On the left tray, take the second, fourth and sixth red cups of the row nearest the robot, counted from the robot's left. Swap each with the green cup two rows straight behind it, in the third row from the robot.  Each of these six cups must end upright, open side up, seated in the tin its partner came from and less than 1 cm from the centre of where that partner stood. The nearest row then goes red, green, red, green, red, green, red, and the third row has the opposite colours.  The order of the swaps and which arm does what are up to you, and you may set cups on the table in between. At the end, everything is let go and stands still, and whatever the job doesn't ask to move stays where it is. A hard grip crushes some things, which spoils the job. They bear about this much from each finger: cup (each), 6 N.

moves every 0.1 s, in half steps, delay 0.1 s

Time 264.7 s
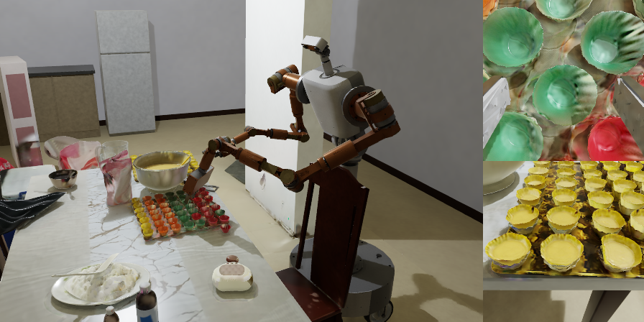C520 R452697805412536470467498594084e592685863 L443703678461590517538500593051e545658628

Le497494490
hold
hold
hold
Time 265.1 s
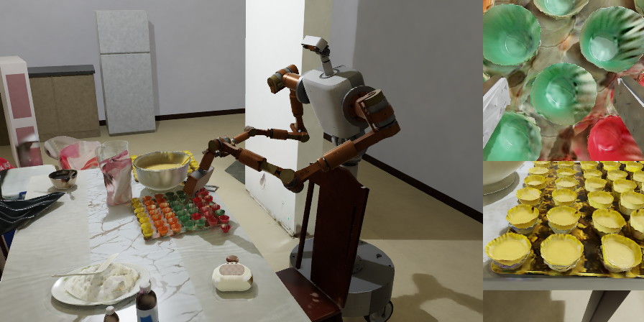C520 R452697805412536470467498594084e592685863 L444704678461591516539500592051e545658628

L502516501
L501534503
L501532503
L500526500
L500516500
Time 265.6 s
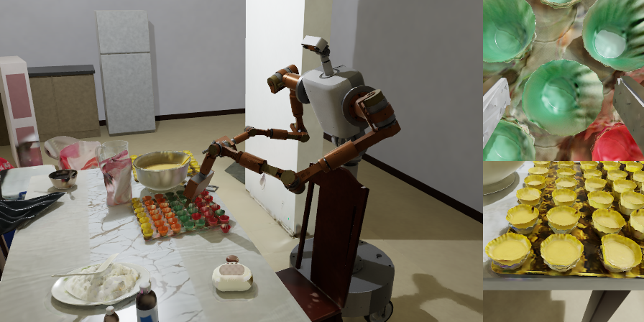C520 R452697805412536470467498594084e592685863 L443709678460590517538500592051e546659628

L500508500
L500504500500500500486
L500502500500500500486e496494492
L499500502500500500495e496494492
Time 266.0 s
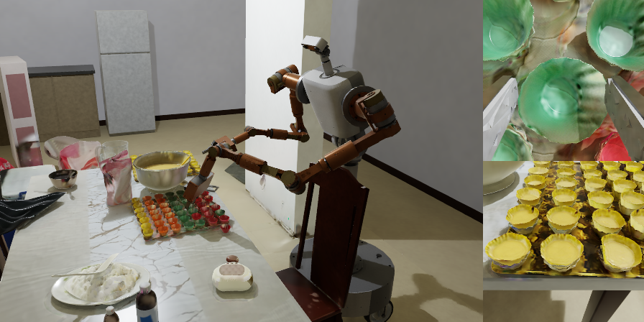C520 R452697805412536470467498594084e592685863 L443711678460590517538500593042e546659628

hold
hold
hold
L500486500
L500472500
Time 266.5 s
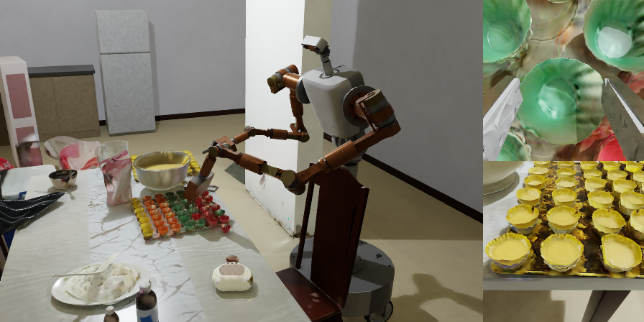C520 R452697805412536470467498594084e592685863 L443710678460590516539501592038e546659627

L501460498
L500452500
L498470499
L497492501
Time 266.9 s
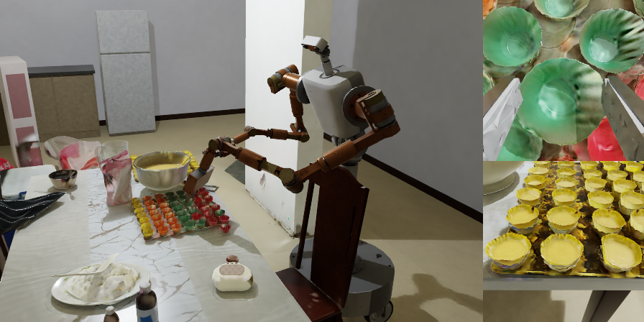C520 R452697805412536470467498594084e592685863 L443702678460590516539501592038e544657627

hold
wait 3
L526498509
L552498521
L581502535
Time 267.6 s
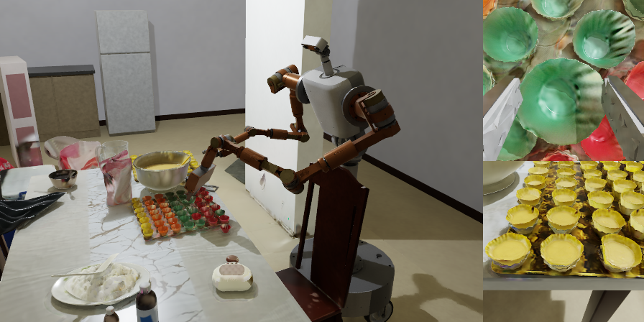C520 R452697805412536470467498594084e592685863 L447701679460590516538500592038e546658626

L605502544
L583512534
L552518521
L526526511
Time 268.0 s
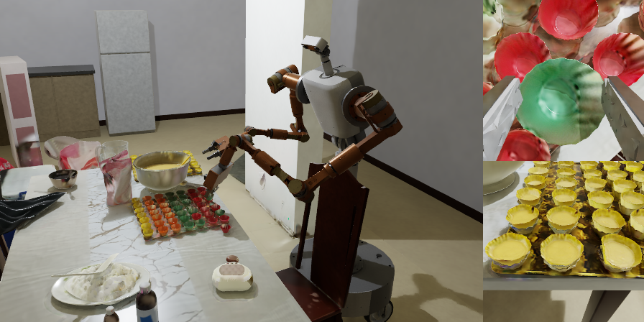C520 R452697805412536470467498594084e592685863 L465703687461590517539500592038e554667625

L508534503
L500530500
L500526500
L500516500
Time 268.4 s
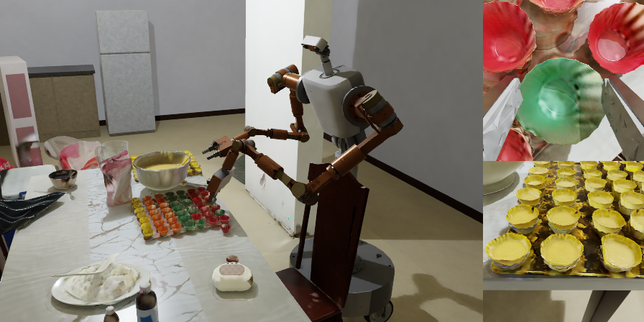C520 R452697805412536470467498594084e592685863 L467708688461590517538500592038e557670625

L502510501e495494490
L502504501500500500512e494492487
L499500497500500500512
hold
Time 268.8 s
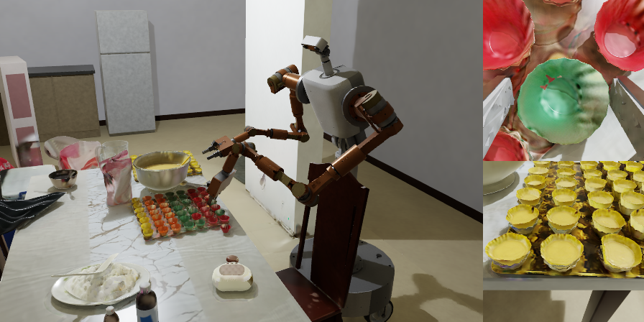C520 R452697805412536470467498594084e592685863 L467710688460590516538500592049e557670624

hold
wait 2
L500480500
L500458500
L506462479
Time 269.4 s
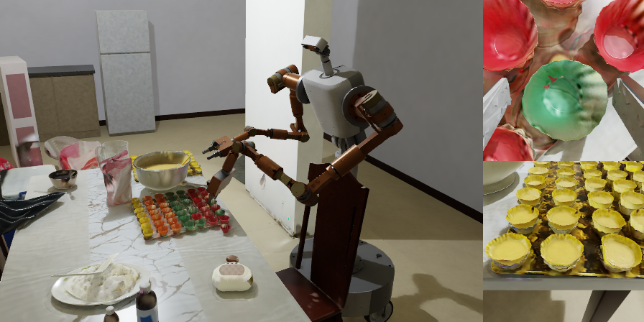C520 R452697805412536470467498594084e592685863 L467708688461591516539501592050e556669623

L514472456
L522482425
L529490402
L531496396
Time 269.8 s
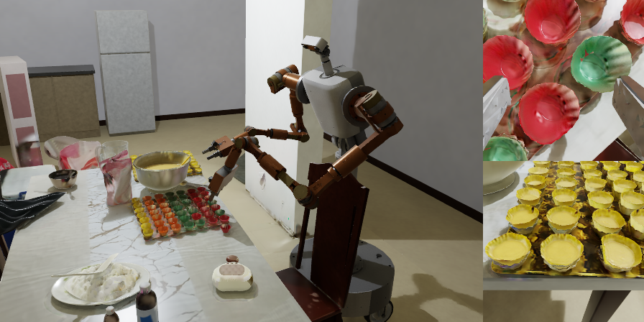C520 R452697805412536470467498594084e592685863 L470702676460590516538500592050e558669614

L533500397
L533502397
L533502397e551514440
L533502397e554512443
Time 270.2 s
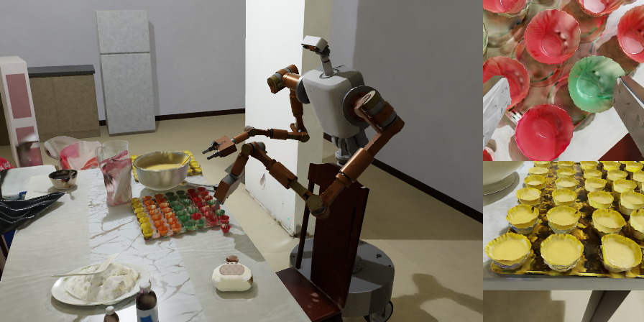C520 R452697805412536470467498594084e592685863 L477701654460590516538500592050e568671598

L532504399
L523506423
L515510452
L507516479
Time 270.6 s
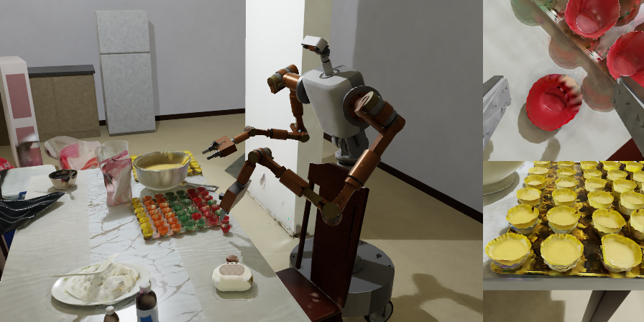C520 R452697805412536470467498594084e592685863 L483702635460590516538501593050e577673587

L503522497
L501516498
L500510500
L500506500
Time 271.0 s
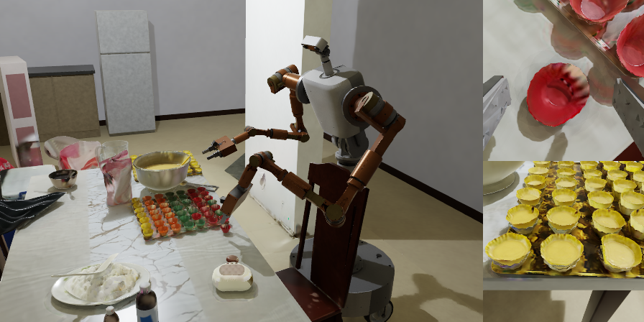C520 R452697805412536470467498594084e592685863 L483705634460590517538500592050e580673586

hold
hold
hold
L501518498
L501536498
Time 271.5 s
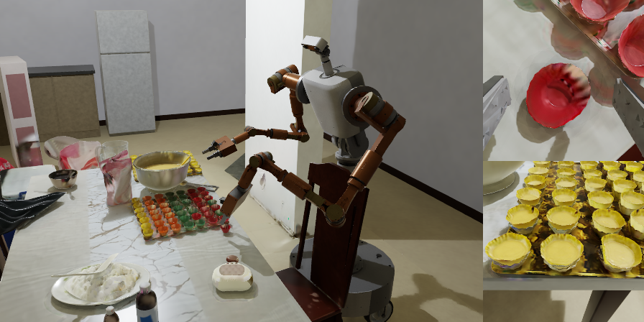C520 R452697805412536470467498594084e592685863 L483706634460590517538500592050e580674586

L501534498
L500526500
L500516500
L502508501
